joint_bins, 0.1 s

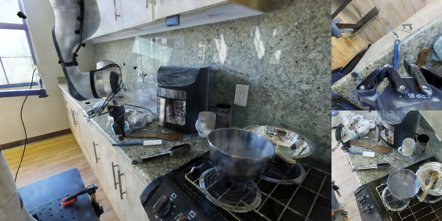R joints 5 16 26 -141 -30 155 91, 404 266 49, 8 -5 -100, 57 82 1, 36. Camera 134 -414 420, 59 74 -33, 78 -62 -1

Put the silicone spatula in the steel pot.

130 130 126 129 125 129 130 103
